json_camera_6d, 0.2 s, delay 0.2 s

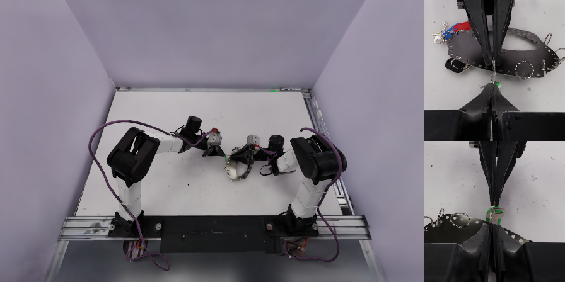R 98 69 885, -99 -5 15, 12 -87 49, 2. L 49 58 885, 93 32 17, -20 85 -49, 2. Camera 854, 0 -52 -86
{"right": {"position": [0.098, 0.069, 0.885], "rotation": [-0.107, -0.497, -0.861, 0.115, -0.866, 0.486], "gripper": 0.002}, "left": {"position": [0.049, 0.058, 0.885], "rotation": [0.303, -0.425, -0.853, -0.195, 0.848, -0.492], "gripper": 0.002}}

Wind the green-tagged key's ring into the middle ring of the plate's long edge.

{"right": {"position": [0.103, 0.075, 0.893], "rotation": [-0.126, -0.543, -0.830, 0.144, -0.838, 0.526], "gripper": 0.000}, "left": {"position": [0.005, 0.035, 0.874], "rotation": [0.308, -0.533, -0.788, -0.227, 0.763, -0.605], "gripper": 0.000}}
